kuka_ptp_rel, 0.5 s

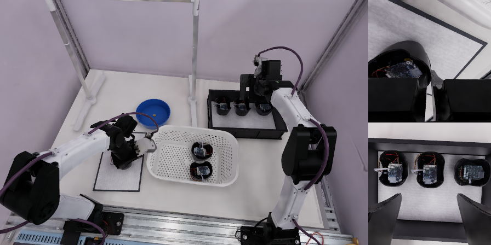R joints 6 114 97 -28 -1 0, 526 -243 165, 71 8 -70, 12 -99 0, 78. L joints -20 79 47 -50 6 41, 203 238 59, 9 -17 -98, -87 -49 1, 4. Camera -128 1 874, 56 3 -83, 9 -100 3

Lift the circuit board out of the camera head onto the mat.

R: GRIP(76.7)
L: PTP_REL {A1 0.10, A2 -0.01, A3 0.00, A4 0.36, A5 0.15, A6 0.10}
L: GRIP(23.3)
